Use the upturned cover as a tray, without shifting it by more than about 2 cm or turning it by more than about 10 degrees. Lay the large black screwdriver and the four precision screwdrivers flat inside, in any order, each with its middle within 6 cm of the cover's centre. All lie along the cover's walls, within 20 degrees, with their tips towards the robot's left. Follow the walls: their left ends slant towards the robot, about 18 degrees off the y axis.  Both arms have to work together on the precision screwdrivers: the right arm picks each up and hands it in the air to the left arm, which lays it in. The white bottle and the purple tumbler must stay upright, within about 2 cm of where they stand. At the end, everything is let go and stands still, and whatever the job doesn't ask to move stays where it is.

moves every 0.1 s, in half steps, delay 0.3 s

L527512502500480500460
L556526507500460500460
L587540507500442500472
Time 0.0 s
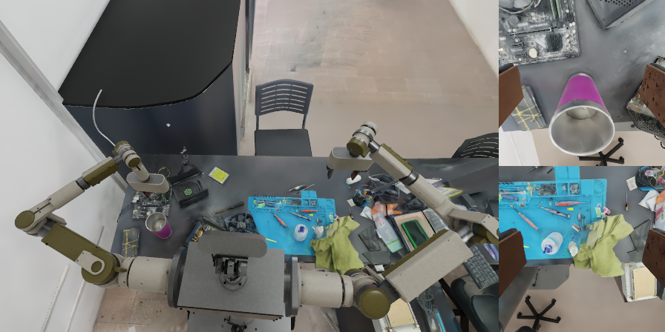C559 R598739384502600502600499492084 L405788386501600501599499489084

L610550509500428500486
L617552506499426498494
L619552505499426498500
L617554506498426501500
L619554508498426501500
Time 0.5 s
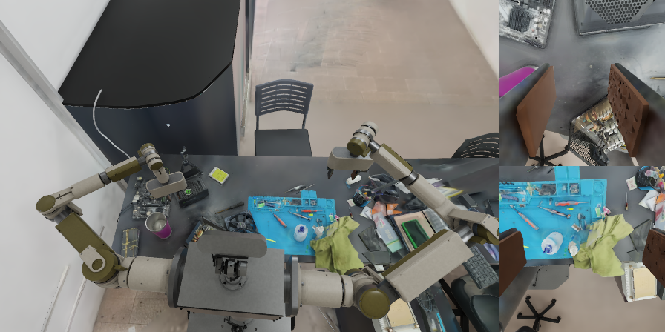C559 R598739384502600502600499492084 L428798388500600502587499549035

L620554507499426498500
L619552505499426498500
L615556506499424498500
L615560506499424498500
L600564505500432500500
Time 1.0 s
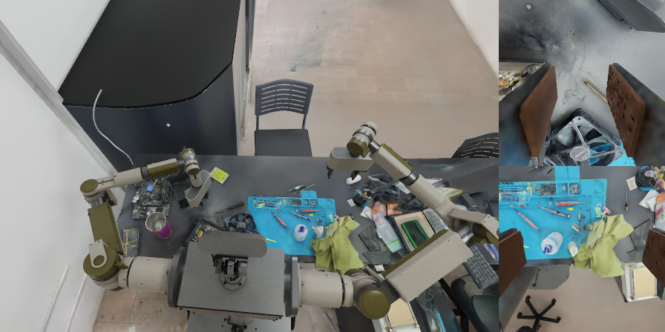C559 R598739384502600502600499493084 L459813390499600501529500596034

L586566505500436500500
L559546500499458498500
L533526500499478498500
L511512502500490500500
L502504503
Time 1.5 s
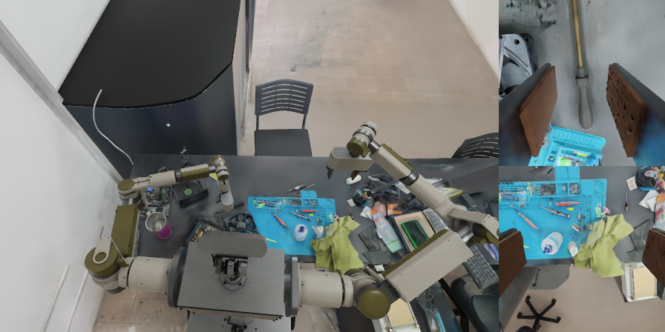C559 R598739384502600502600499493084 L484828390500600500470500595034

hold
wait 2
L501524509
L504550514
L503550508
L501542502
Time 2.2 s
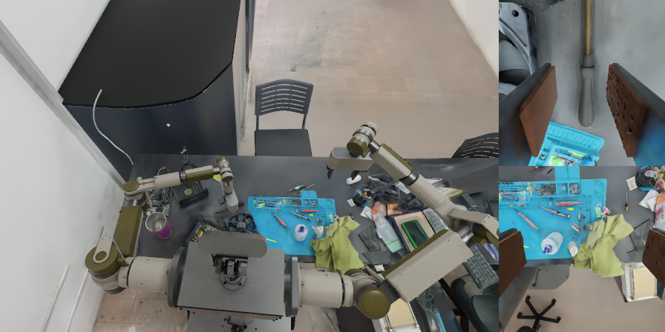C559 R598739384502600502600499493084 L484832392499600501464499593034

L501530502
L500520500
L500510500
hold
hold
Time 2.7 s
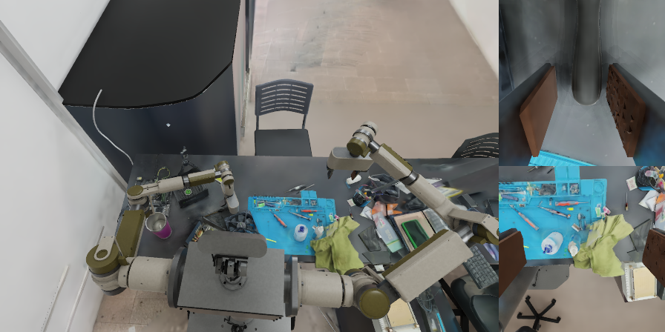C559 R598739384502600502600499493084 L485841394499600501464499593034

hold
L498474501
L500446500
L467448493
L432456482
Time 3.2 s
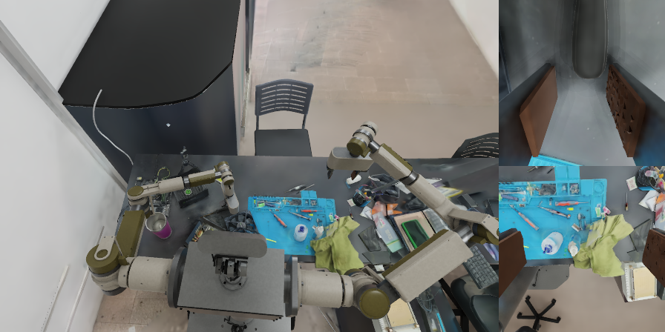C559 R598739384502600502600499493084 L485840393500600500465500594034

L419480480
L424502481
L448506485
L470504493
L487502499
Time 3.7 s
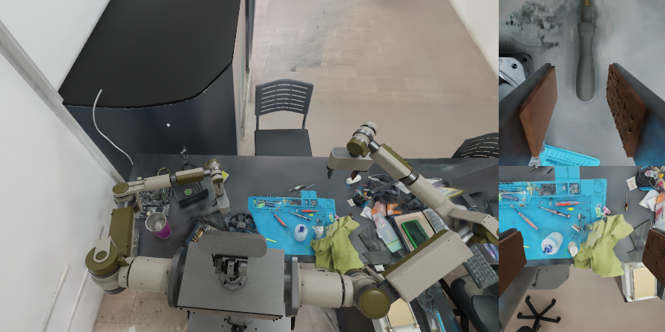C559 R598739384502600502600499493084 L471831389500600501466499594034

hold
hold
hold
L499522498
L497542499500502500500
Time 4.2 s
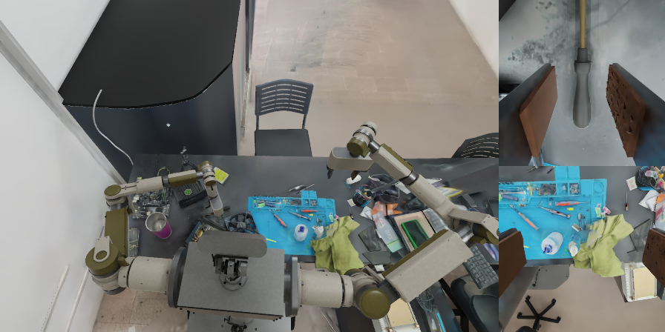C559 R598739384502600502600499493084 L467832388499600501465499594034

L499538498
L499530498
L500522500
L500518500
L501510497
hold
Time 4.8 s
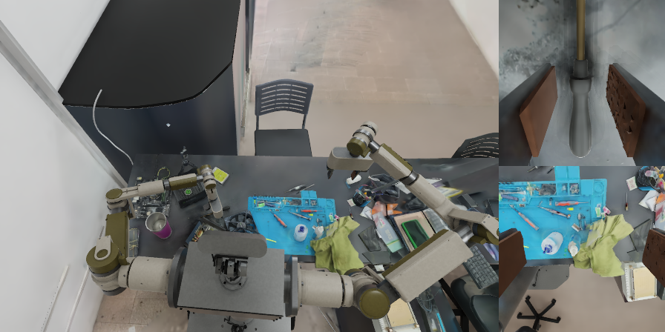C559 R598739384502600502600499493084 L466840388499600501465499594034

hold
hold
R494526499501516502460 L500500500500500500466
R490554499499532503460 L500500500500500500466
R488584496499546503463 L500500500500500500485
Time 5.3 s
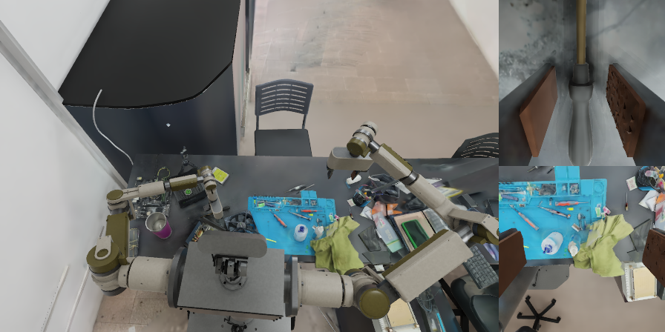C559 R598739384502600502600499493084 L466842388499600501465499594034

R482606495500558504477 L500500500500500500485
R482614495500562504492 L500500500500500500485
R483616492500564504500
R482618490502562506500 L492466503
R481616493502562506500 L486434504497498499490
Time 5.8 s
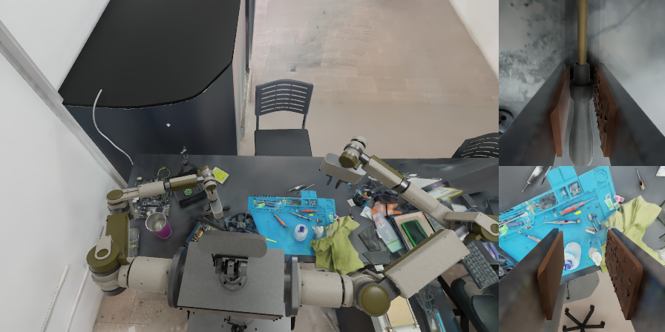C559 R593761383499600504585503447028 L466842388499600501465499594015

R482618490500562504500 L474408523496494498490
R483618492502562503500 L458388543493492497490
R480618491502562503500 L436402559493490497490
R479618489501562502500 L421422569495490496490
R476616489503564501500 L405458579493488497490
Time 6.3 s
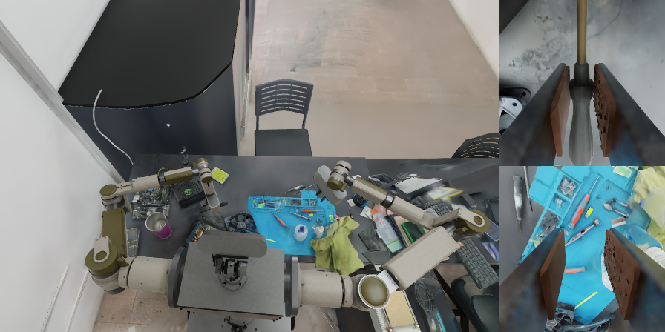C559 R588792383498600508537509407027 L462823391501600496463504593015

R472616489503564501500 L399490580492488495490
R465600486503554501500 L425540557496492498490
R463586486503548501500 L451578535
R472556489501530502500 L477562512
R482530490500514500500 L489534505
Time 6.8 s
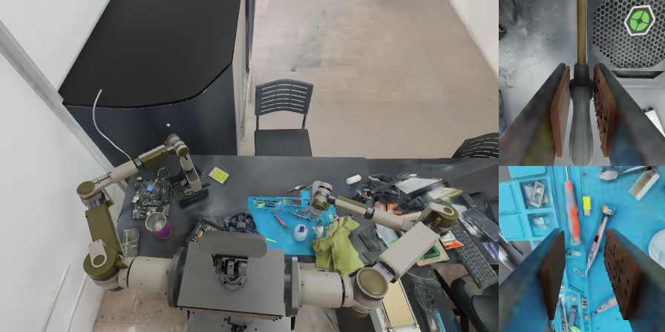C559 R581821381504599513477513404027 L438816410504600491454510588015

R491512496500508500500 L497514502
R497504499
hold
hold
hold
